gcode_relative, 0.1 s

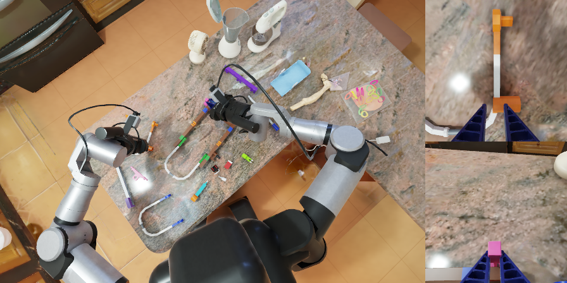R 527 -210 71, 73 38 -56, 44 -90 -4, 12. L 486 114 64, 21 -23 -95, -67 -74 3, 20. Camera 223 -84 960, 15 -7 -99, -43 -90 0

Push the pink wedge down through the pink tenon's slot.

T1 G91 G1 X-0.1 Y0.0 Z-2.1 A0.0 B0.0 C0.0 S0.0
T2 G91 G1 X0.0 Y0.0 Z0.0 A0.0 B0.0 C0.0 S20.6
